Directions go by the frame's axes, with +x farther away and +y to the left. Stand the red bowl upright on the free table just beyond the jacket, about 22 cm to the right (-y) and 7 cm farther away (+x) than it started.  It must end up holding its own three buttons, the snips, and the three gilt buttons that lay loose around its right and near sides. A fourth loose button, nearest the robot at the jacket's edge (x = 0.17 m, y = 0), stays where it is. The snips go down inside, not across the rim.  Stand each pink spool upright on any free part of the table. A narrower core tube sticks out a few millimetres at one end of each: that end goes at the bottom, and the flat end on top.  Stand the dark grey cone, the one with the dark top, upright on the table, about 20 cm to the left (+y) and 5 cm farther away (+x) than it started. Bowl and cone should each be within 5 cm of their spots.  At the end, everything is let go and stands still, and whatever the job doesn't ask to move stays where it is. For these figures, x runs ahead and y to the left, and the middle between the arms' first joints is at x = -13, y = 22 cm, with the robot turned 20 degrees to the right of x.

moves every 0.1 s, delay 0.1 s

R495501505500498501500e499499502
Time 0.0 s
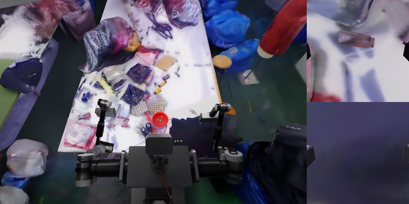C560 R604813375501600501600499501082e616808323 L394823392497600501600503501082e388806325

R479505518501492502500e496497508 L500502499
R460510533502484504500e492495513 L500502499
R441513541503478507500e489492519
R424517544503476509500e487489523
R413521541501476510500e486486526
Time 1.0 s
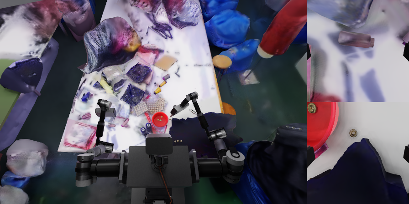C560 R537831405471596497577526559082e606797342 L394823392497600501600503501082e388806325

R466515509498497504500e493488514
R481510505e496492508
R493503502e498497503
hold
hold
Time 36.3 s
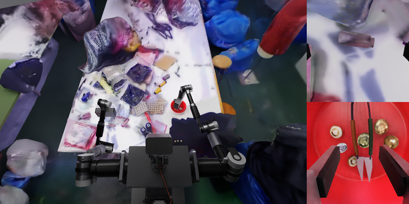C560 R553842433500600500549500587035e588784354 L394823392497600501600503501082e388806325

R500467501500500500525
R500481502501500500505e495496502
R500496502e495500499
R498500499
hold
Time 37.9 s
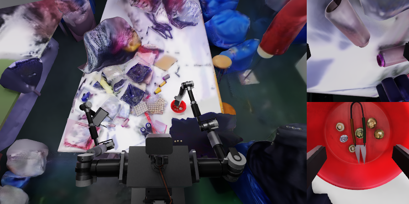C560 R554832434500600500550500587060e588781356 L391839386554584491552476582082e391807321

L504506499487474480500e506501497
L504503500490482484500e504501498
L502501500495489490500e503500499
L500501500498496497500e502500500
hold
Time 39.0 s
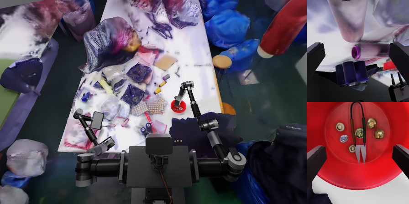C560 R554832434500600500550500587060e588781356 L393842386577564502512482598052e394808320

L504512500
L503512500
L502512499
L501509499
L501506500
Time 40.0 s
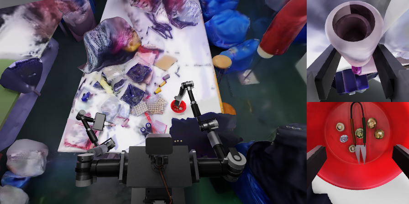C560 R554832434500600500550500587060e588781356 L395849387577564502512482598027e394809318

L500493499
L501485497
L504473488506506500490
L507463478512511501490
L504478488507506501490
L501496497
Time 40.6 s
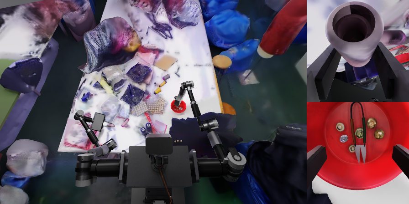C560 R554832434500600500550500587060e588781356 L397837381577564501521473594027e397810317

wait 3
L499500500501500500490e499500500
L498501501503502501490e497501498
L496501502505503502490e495501497
L493501502508504502490e493502495
L492502502510506503490e490502494
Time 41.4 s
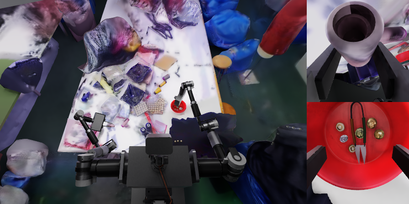C560 R554832434500600500550500587060e588781356 L396837381576565502525468591027e396810316

L491502503512508504490e488502492
L489502504514510504490e486502491
L488502503516511505490e484502489
L488501503517512506490e483503487
L489501503517513506490e482502487
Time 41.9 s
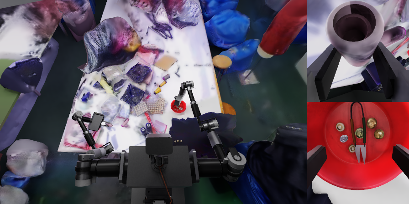C560 R554832434500600500550500587060e588781356 L391838383571570507544448574027e389812311

L489501503519515507490e481501486
L490501503520517507490e479501485
L491501503520518507490e478500485
L492501502520519508490e478499485
L494500501520520508490e478498484
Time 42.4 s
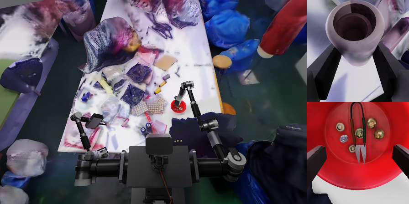C560 R554832434500600500550500587060e588781356 L386838386565575514569435532027e378812303

L497500499519522507490e477497484
L499501498519523507490e477496484
L500501498519522507490e477495483
L502500497519523507490e478495483
L504501495518523506490e479494484
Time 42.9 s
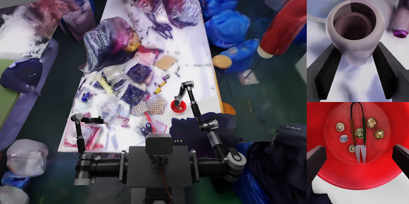C560 R554832434500600500550500587060e588781356 L385838386560578517579444475027e366810295

L506501495518523505490e479493485
L507502493517523505490e479492485
L509502492516522505490e480492486
L510502491515521504490e482492487
L510502490513520503490e483491489
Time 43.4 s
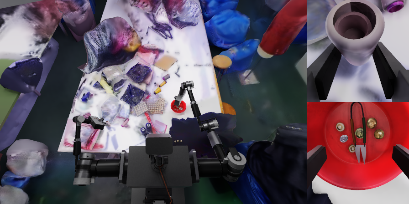C560 R554832434500600500550500587060e588781356 L389838383560578517562468428027e356806287

L510502490512519503490e484491490
L510502490512518502490e486492490
L510502490511516502490e487492491
L510502490509514502490e488493492
L509502491508512501490e490493494
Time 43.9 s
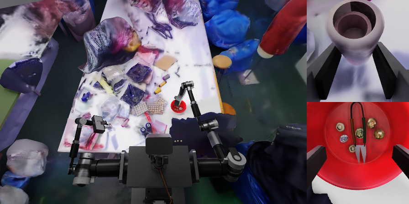C560 R554832434500600500550500587060e588781356 L395839379562577515534490407027e348802281

L507502493507510500490e492494495
L506502493505508500490e494496497
L504501495503506500490e495497498
L502500497502504500490e497498500
Le499499500
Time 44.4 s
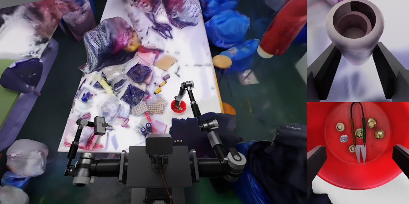C560 R554832434500600500550500587060e588781356 L399839375563576512519500402027e344800279

hold
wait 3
L500506500
L499511501
L499513500
L500513500
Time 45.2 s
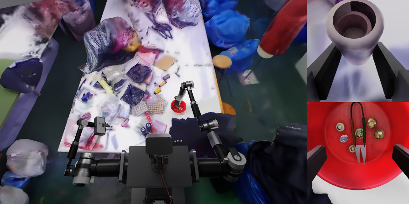C560 R554832434500600500550500587060e588781356 L398842375563576512518501402027e344800279

L500509500
L500505500
L500503500500500499519
L501501500500500499519
L500500500500500500509
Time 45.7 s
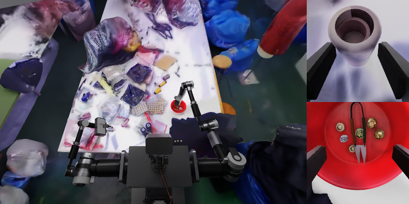C560 R554832434500600500550500587060e588781356 L398846375564576512518501402041e345800278

hold
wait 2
L500492500
L500485500
L500473500500500500520
L500463500500500500520
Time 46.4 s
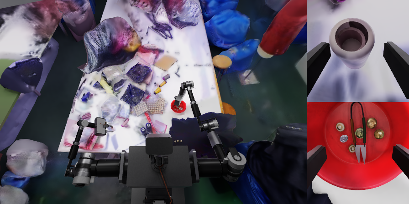C560 R554832434500600500550500587060e588781356 L399842374564576512518500402054e345800278

L499477501
L499494501
hold
hold
L505501500e502501502
L520501501499504498500e506504510
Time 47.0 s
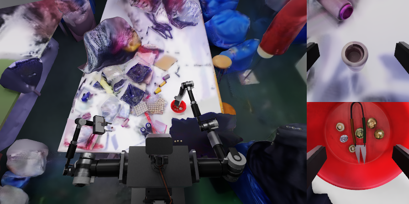C560 R554832434500600500550500587060e588781356 L399834375564576512518500402066e343798281

L538500501499509496500e511507522
L555497501499514495500e516509532
L568494497499518495500e521509542
L577490495500521495500e526507549
L581486491500524496500e530503556
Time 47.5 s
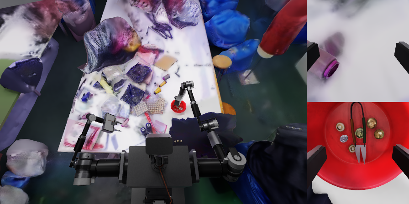C560 R554832434500600500550500587060e588781356 L425833374570571494494497400066e350801296

L581482485501527498500e533497560
L577481481503529500500e535492562
L569480478505529502500e537486561
L557482476506527505500e535481557
L546485477507526506500e534478551
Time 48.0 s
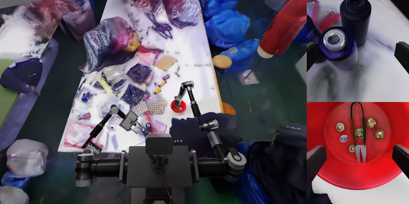C560 R554832434500600500550500587060e588781356 L465824364559572463446501416066e368798326

L534489479506523506500e531477543
L524492483506518506500e526479534
L516495488505513505500e519483525
L508497494503508503500e512489514
L502498498501503501500e505496506
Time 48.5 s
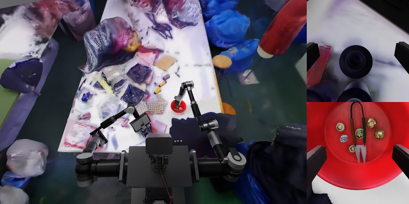C560 R554832434500600500550500587060e588781356 L479820355537581454421501438066e381789345

hold
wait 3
L500506500
L500511501
L500513500
L500513500e508513490
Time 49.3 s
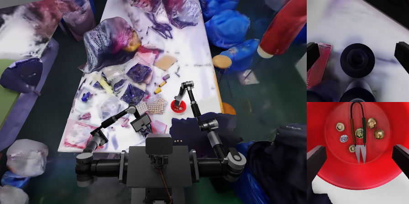C560 R554832434500600500550500587060e588781356 L480822356535582454420501440066e382788346

L500513500e509514489
L502513500
L501512500
L500512499
L499513500e506510491
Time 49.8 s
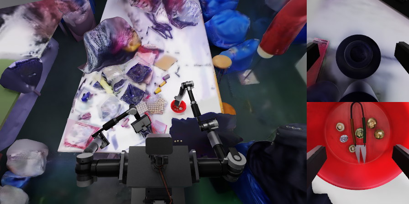C560 R554832434500600500550500587060e588781356 L480829356535582454420501440066e384793342

L499513500e507511489
L501512499
L501512499
L500509499
L500506499
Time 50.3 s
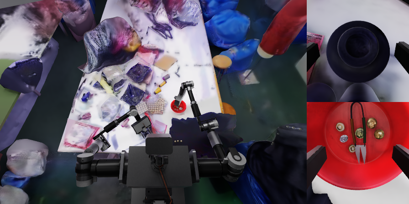C560 R554832434500600500550500587060e588781356 L480835356535582454420501440066e385796338

L500503500500500500460e505505495
L500501500500500500460e505504496
L501500500500500500460
L500500500500500500460
L500499500500500500460
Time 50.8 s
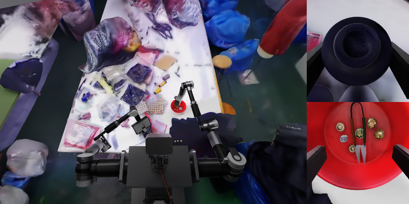C560 R554832434500600500550500587060e588781356 L480837356535582454420501440046e386798337

L497492498
L495485496
L485473490
L476463483
L485478490
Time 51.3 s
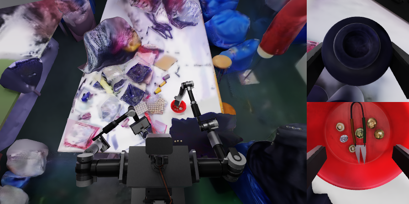C560 R554832434500600500550500587060e588781356 L476828351535581453420500441046e384797337

L496496499
hold
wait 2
L488503501e491502494
L456510504499497499490e469506478
L422516505498495499490e445506459
